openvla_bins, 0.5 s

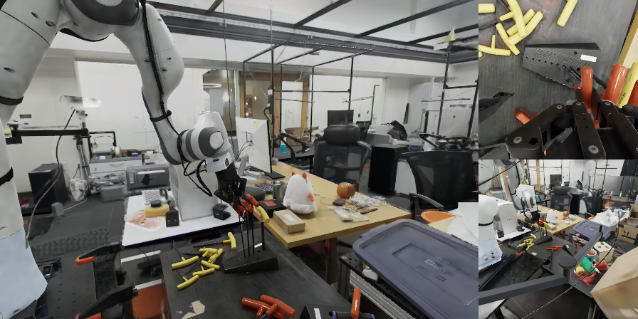R -8 166 844, 28 91 29, 79 -39 47, 13. Camera 570, -2 -98 -20

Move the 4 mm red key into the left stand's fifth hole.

141 135 126 137 164 150 0
